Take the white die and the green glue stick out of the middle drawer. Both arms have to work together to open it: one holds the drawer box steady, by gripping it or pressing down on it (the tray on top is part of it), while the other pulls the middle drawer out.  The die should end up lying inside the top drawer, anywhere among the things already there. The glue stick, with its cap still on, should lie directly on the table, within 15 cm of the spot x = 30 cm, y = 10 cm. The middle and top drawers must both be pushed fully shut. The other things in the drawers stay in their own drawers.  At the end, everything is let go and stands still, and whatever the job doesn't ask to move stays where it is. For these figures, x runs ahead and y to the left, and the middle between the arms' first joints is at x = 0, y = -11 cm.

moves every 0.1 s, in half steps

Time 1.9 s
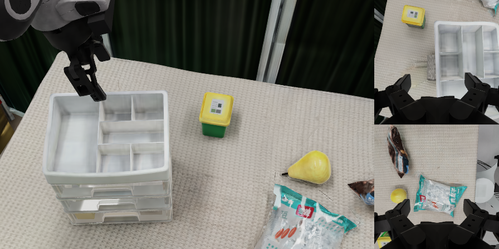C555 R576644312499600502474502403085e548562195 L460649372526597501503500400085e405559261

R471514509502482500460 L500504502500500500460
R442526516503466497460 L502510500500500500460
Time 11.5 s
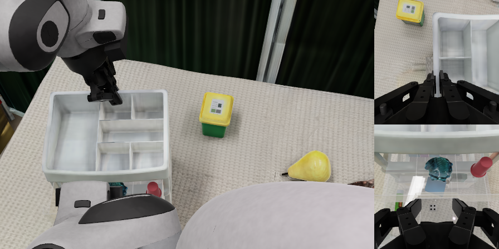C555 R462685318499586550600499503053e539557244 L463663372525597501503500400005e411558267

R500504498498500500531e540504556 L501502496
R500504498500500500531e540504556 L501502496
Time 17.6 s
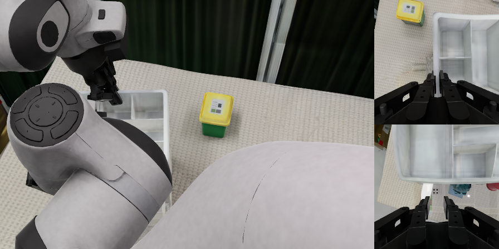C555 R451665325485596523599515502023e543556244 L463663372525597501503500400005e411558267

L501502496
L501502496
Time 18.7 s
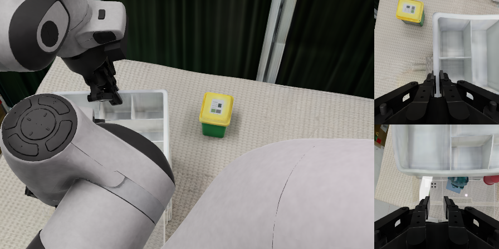C555 R452665320488597523599511503023e548556246 L463663372525597501503500400005e411558267

R520500471506502490500e544500520 L501502496
R522506470508502490500e546504528 L501502496
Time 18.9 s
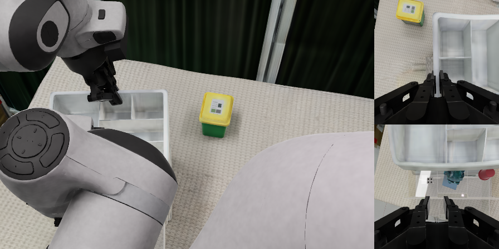C555 R454665317492596525600508503023e553556248 L463663372525597501503500400005e411558267

R523512474510502489500e543506535 L501502496
R520514479512502491500e540510540 L501502496
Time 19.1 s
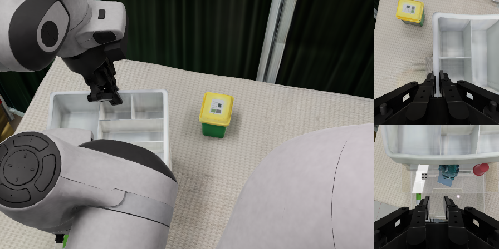C555 R456666314495596529600504503023e557557252 L463663372525597501503500400005e411558267

R518520481513502493500e535514543 L501502496
R515522484513502495500e529516544 L501502496
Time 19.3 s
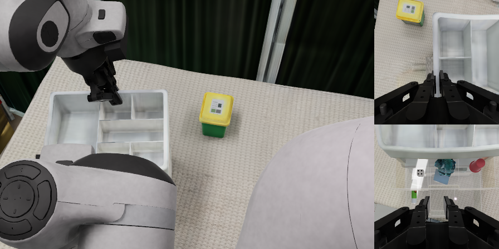C555 R458669312498595533600501503023e560558256 L463663372525597501503500400005e411558267

R509522487512500497500e522516542 L501502496
R506520492510500498500e515516537 L501502496
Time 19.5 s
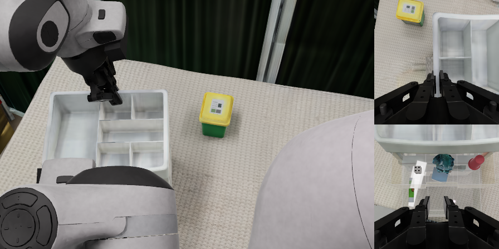C555 R459671310499593536600500503023e562559260 L463663372525597501503500400005e411558267

R503516495508502498500e509512529 L501502496
R500508500506502501500e504508517 L501502496
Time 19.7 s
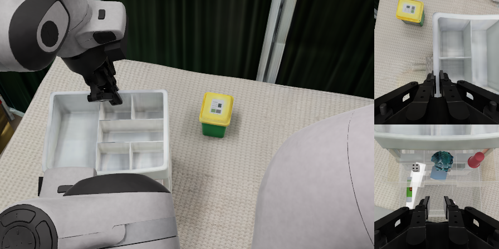C555 R459673309499593538600500503023e563561263 L463663372525597501503500400005e411558267

Re503502505 L501502496
R501496506 L501502496
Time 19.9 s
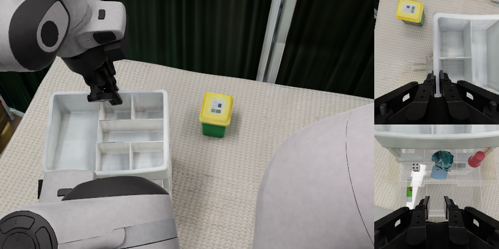C555 R459673309499592538600500503023e563561263 L463663372525597501503500400005e411558267

R501496504 L501502496
R501496504 L501502496
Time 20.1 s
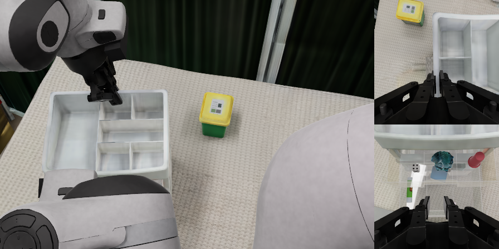C555 R459673310499592539600500502023e563561263 L463663372525597501503500400005e411558267

L501502496
L501502496
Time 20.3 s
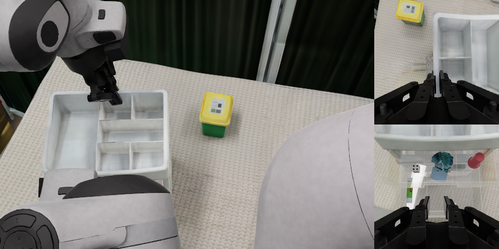C555 R459673310499592539600500502023e563561263 L463663372525597501503500400005e411558267

L501502496
L501502496
L501502496
R503512514 L501502496
R507524527501498498500 L501502496
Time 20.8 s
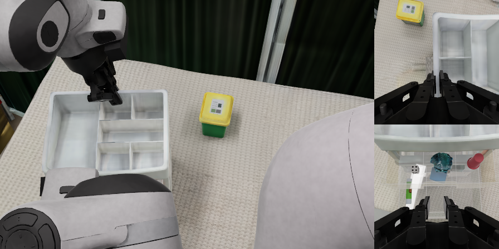C555 R460674311499592539600500502023e562561263 L463663372525597501503500400005e411558267

R502520543 L501502496
R495506548 L501502496
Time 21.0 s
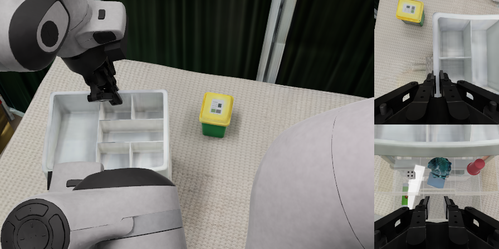C555 R461676316500592540600499503023e560561263 L463663372525597501503500400005e411558267

R492496560 L501502496
R496500569 L501502496
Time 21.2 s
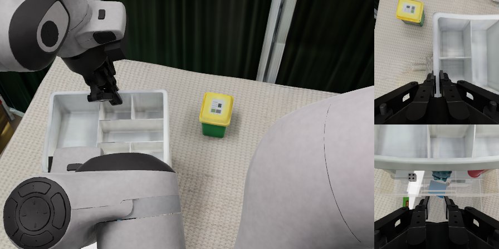C555 R460676322500592540600499503023e559561265 L463663372525597501503500400005e411558267

R496502561 L501502496
R495502547 L501502496
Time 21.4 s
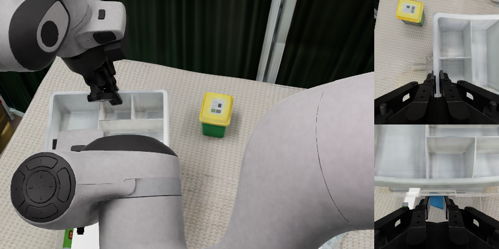C555 R460676328500592539600499503023e557562267 L463663372525597501503500400005e411558267

R495500530 L501502496
R496500528 L501502496
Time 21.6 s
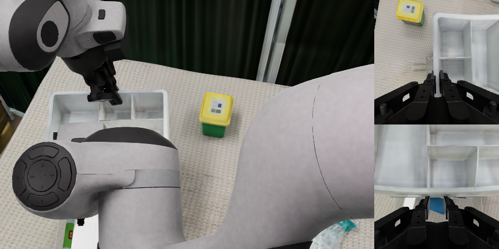C555 R460676330500592539600499503023e557563268 L463663372525597501503501400005e411558267

R497498515 L501502496
R499498513 L501502496
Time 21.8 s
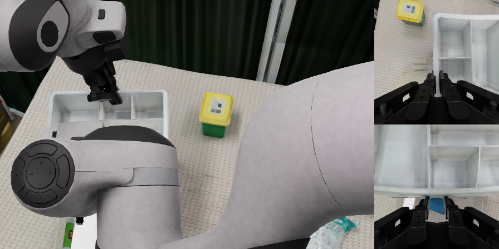C555 R460676330500592539600499503023e557563269 L463663372525597502503501400005e411558267

R486500485497500513476 L501502496
R471504458492498527476 L501502496
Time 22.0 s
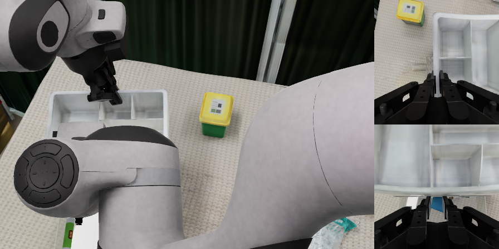C555 R457676328494593537600505503015e558563269 L463663372525597502503501400005e411558267

R456512422487496540480 L501502496
R453516406486496545489 L501502496
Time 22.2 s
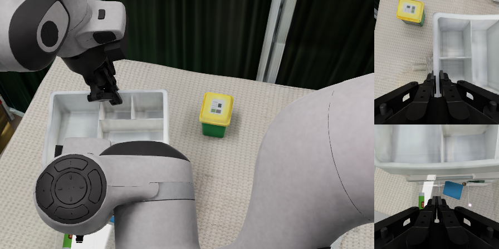C555 R452678319479592532598521504001e561564269 L463663372525597502503501400005e411558267

R452534438487496540500 L501502496
R459552475489498531500 L501502496
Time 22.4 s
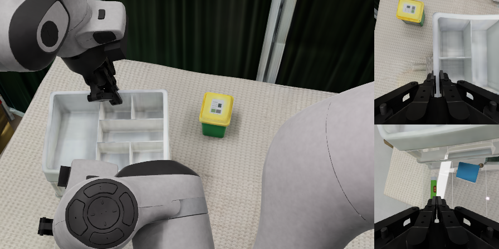C555 R448681313467590527594534503001e560565271 L463663372525597502503501400005e411558267

R463560509492498525500 L501502496
R464558515493498522499 L501502496
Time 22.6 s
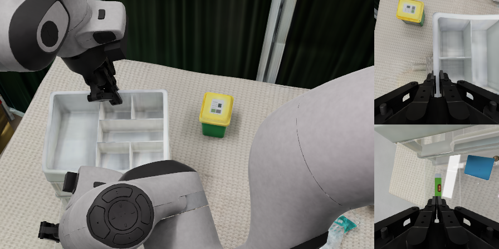C555 R444688313459588524591542503001e557569278 L463663372525597502503501400005e411558267

R481534517497500511499 L501502496
R492510510 L501502496
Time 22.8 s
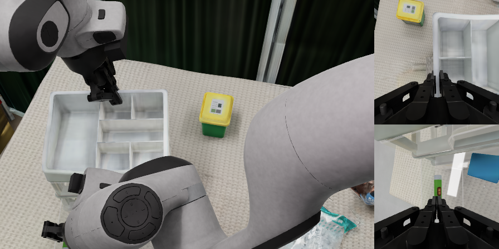C555 R443692314456587522589545502001e556573283 L463663372525597502503501400005e411558267

R497488503 L501502496
R498492500 L501502496
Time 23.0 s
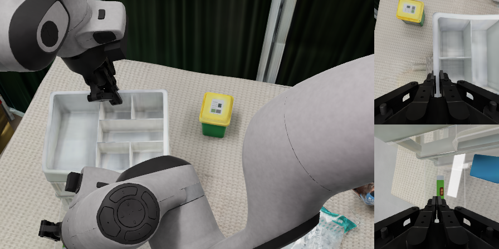C555 R443690314456587523589545502001e556572282 L463663372525597502503501400005e411558267

L501502496
L501502496
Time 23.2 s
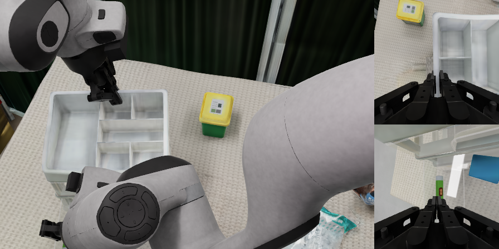C555 R443691315456587523590545502001e556572282 L463663372525597502503501400005e411558267

L501502496
L501502496
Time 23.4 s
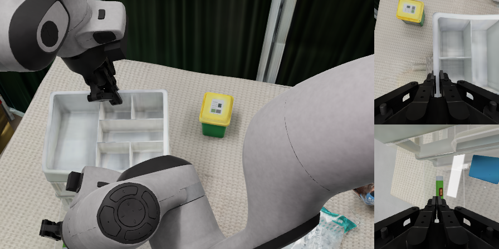C555 R443690315456587523589545502001e556572282 L463663372525597502503501400005e411558267

L501502496
L501502496
L501502496
R495512503 L501502496
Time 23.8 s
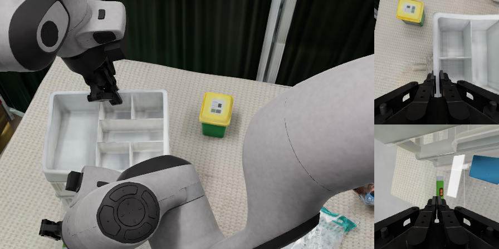C555 R443691315456587523589545502001e556572282 L463663372525597502503501400005e411558267

R489524507 L501502496
R489528505 L501502496
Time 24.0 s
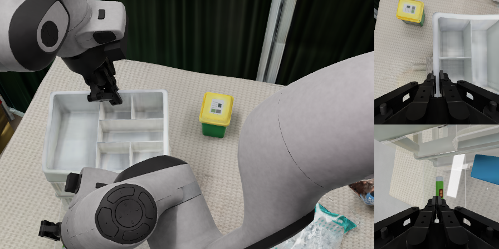C555 R442693315456587523590545502001e555574284 L463663372525597502503501400005e411558267

R494522501 L501502496
R498516500 L501502496
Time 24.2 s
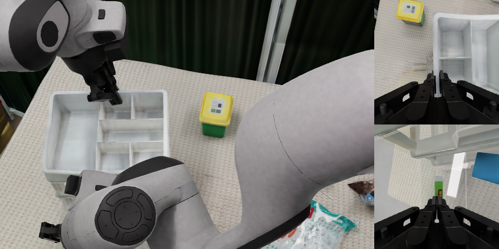C555 R441695315456587523589545502001e554576286 L463663372525597502503501400005e411558267

R498516499 L501502496
R500512500 L501502496
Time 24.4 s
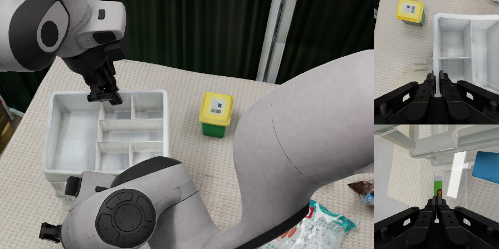C555 R441696316456587524589545503001e554576287 L463663372525597501503501400005e411558267

R503512497 L501502496
R525516494 L501502496
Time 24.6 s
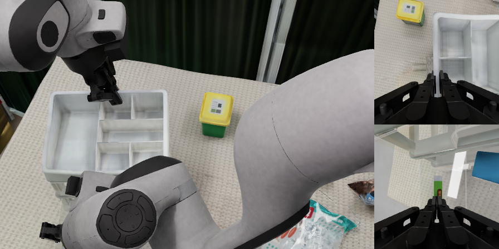C555 R441696316455586524589545503001e555576287 L463663372525597501503501400005e411558267

R548522493 L501502496
R567520494 L501502496
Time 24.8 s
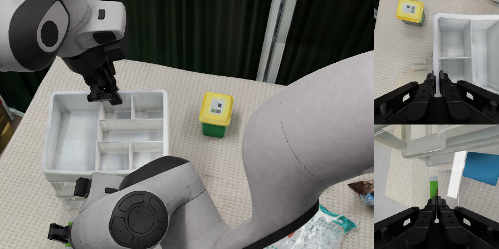C555 R446697315455586524589545503001e556576286 L463663372525597501503501400005e411558267

R567512494 L501502496
R536480495 L501502496
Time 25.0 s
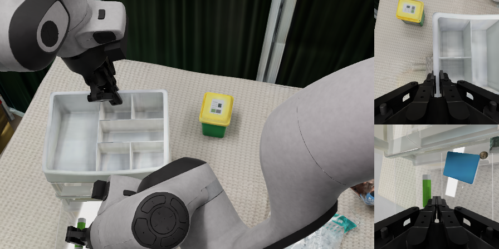C555 R452698315456587523589545502001e559574284 L463663372525597501504500400005e411558267

R516456500 L501502496
R492464502501502487524 L501502496
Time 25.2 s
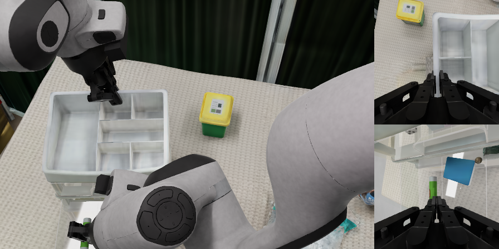C555 R453693316457587524590544502003e558570279 L463663372525597501504500400005e411558267

R489492498499500478524 L501502496
R478508495493498463521 L501502496
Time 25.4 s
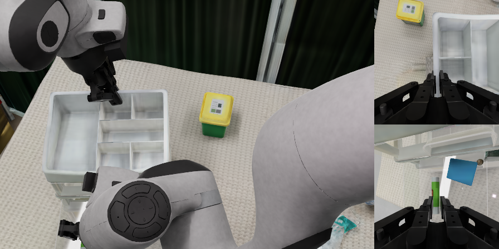C555 R451693315466591523594535502017e556568277 L463663372525597501504500400005e411558267

R476502502493498461512 L501502496
R473496507493498461500 L501502496
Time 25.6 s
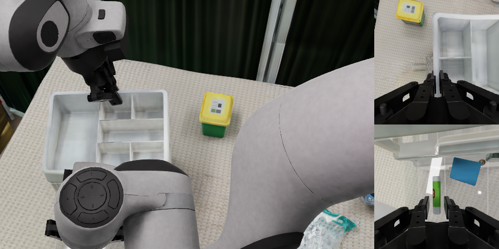C555 R449693316480596520598520502025e554570279 L463663372525597501504500400005e411558267

R482498502497498480500 L501502496
L501502496
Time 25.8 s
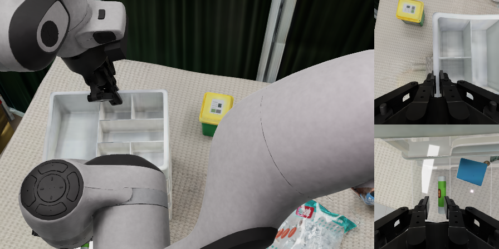C555 R447693315485597519599514503025e552571281 L463663372525597501504500400005e411558267

R507504502 L501502496
R507502502 L501502496
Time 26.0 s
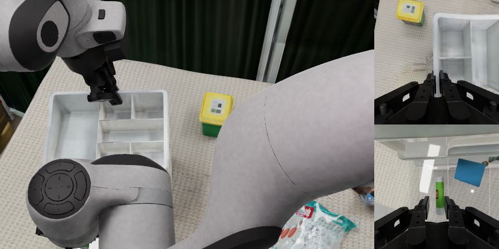C555 R448693316485597519599515503025e553571281 L463663372525597501504500400005e411558267

L501502496
L501502496
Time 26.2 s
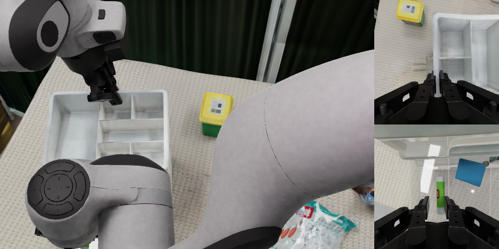C555 R447693316485597519599515503025e553571281 L463663372525597501504500400005e411558267

L501502496
L501502496
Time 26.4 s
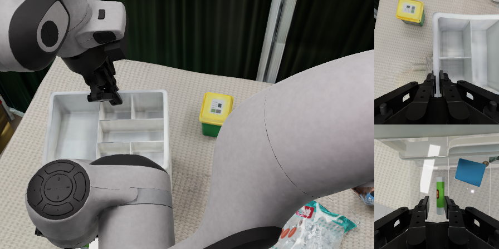C555 R447693316485597519599515503025e553571281 L463663372525597501504500400005e411558267

R504508501501498494500 L501502496
R508518500500496490500 L501502496
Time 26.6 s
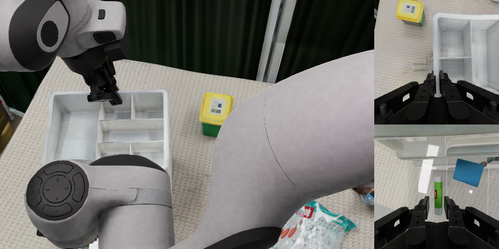C555 R449694316487597519599512504025e552571281 L463663372525597501504500400005e411558267

R502524500500496492500 L501502496
R496526501 L501502496
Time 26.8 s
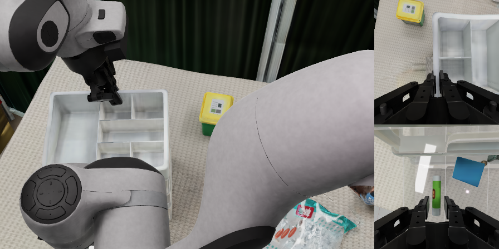C555 R449697315490598519599510505025e551572282 L463663372525597501504500400005e411558267

R497520503 L501502496
R496512501 L501502496
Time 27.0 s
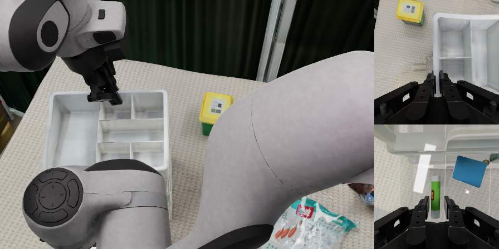C555 R449699316490598519599510505025e551573283 L463663372525597501504500400005e411558267

R496504501500500500475 L501502496
R498502500500500500475 L501502496
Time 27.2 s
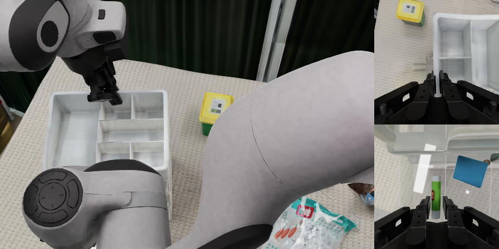C555 R449699316490598519599510505018e550574283 L463663372525597501504500400005e411558267

R498502500498500500478 L501502496
R498502500498500500486 L501502496
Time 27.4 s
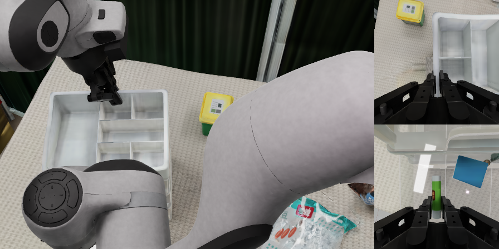C555 R449699316489598519599510505014e550574283 L463663372525597501504500400005e411558267

R498502500498500500486 L501502496
R500502500500500500486 L501502496
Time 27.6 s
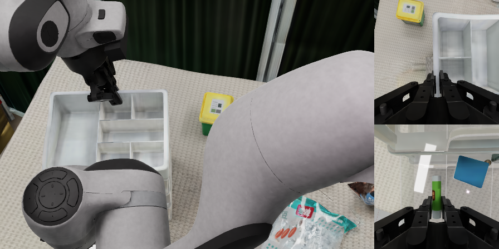C555 R448699316489598519599510505014e550574284 L463663372525597501504500400005e411558267

L501502496
L501502496
L501502496
L501502496
R500472500 L501502496
R501444498 L501502496
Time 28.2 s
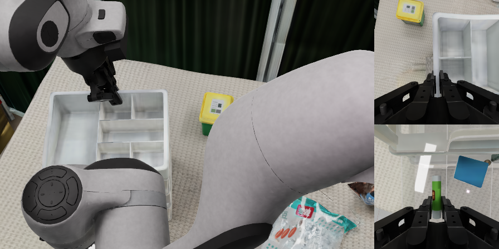C555 R448696316489598519599510505014e551573282 L463663372525597501504500400005e411558267

R508414498 L501502496
R514410497500500500490 L501502496
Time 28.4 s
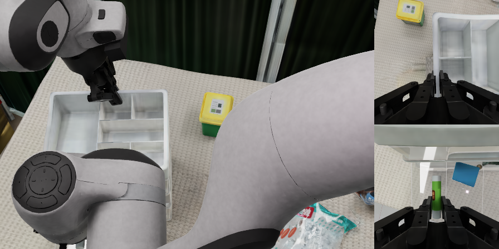C555 R449687316489598519599510505014e554569277 L463663372525597501504500400005e411558267

R541442498498500509490 L501502496
R567472504499500515490 L501502496
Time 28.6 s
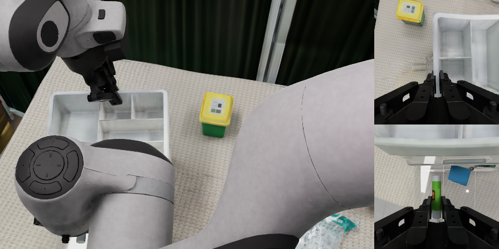C555 R453681316486597519599513504014e560566273 L463663372525597501504500400005e411558267

R604498506499500523490 L501502496
R614498505501500529490 L501502496
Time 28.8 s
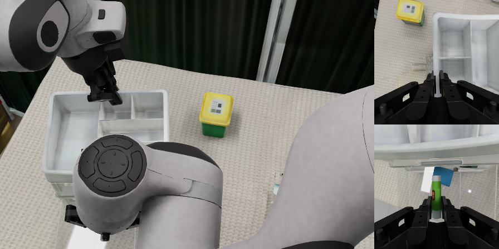C555 R464682317478596519598522504014e571565269 L463663372525597501504500400005e411558267

R619494506499500531490 L501502496
R623496507499500529490 L501502496
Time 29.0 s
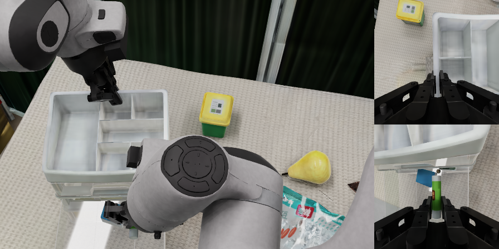C555 R476682318468593518595532503014e586568265 L463663372525597501504500400005e411558267

R611500506500500527490 L501502496
R600502507502500524490 L501502496
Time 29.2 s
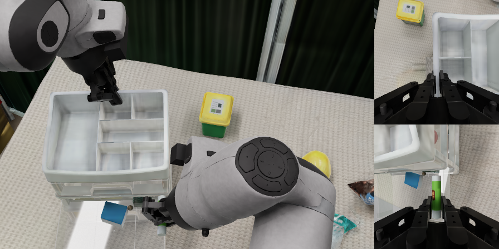C555 R488682319459589518591541502014e599572260 L463663372525597501504500400005e411558267

R564530501500498516490 L501502496
R533550502500498508490 L501502496
